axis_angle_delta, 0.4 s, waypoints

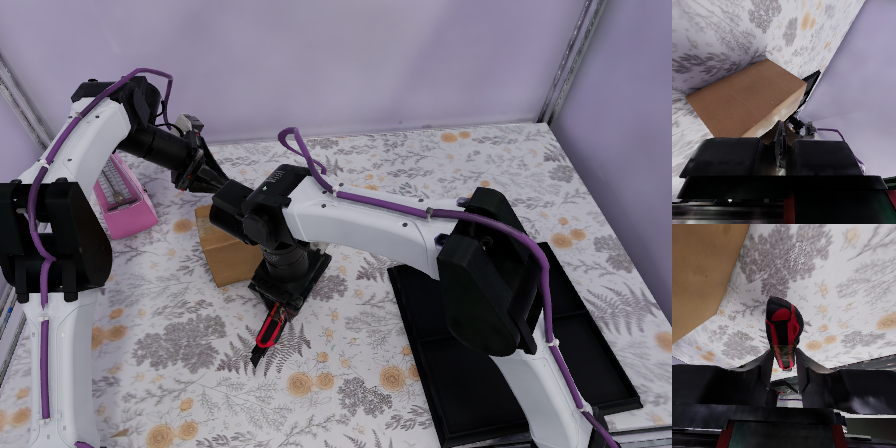R 256 55 86, 17 -3 -98, -55 -83 -8, 35. L 464 137 147, 5 -75 -65, 26 -62 74, 0. Camera -105 -3 718, 63 -5 -77, -9 -100 -1

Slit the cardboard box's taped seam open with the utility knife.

right position: 2.6 0.5 7.5; rotation: -0.21 -0.88 0.42 20.2; gripper: 0.0
left position: 0.0 -0.1 0.2; rotation: -0.03 -0.68 -0.73 0.2
